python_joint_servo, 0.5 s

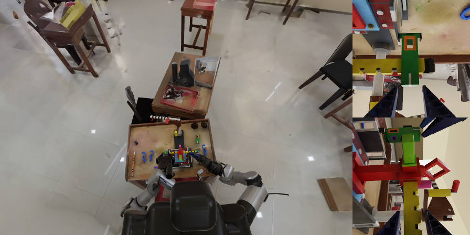R joints -50 -53 98 -74 121 59 5, 421 -81 149, 50 87 1, 1 -1 100, 31. L joints -20 19 -34 -131 -11 93 -133, 420 101 181, 70 0 -71, -1 100 -1, 32. Camera 51 19 1338, 50 -1 -87, -4 -100 -2
right.servo_j([-0.873, -0.918, 1.710, -1.295, 2.110, 1.022, 0.085])
right.gripper.move(0.031)
left.servo_j([-0.349, 0.324, -0.597, -2.280, -0.201, 1.615, -2.327])
left.gripper.move(0.032)

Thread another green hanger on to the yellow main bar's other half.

right.servo_j([-0.755, -1.016, 1.671, -1.491, 2.009, 1.095, 0.033])
right.gripper.move(0.048)
left.servo_j([-0.346, 0.319, -0.608, -2.350, -0.211, 1.680, -2.318])
left.gripper.move(0.033)
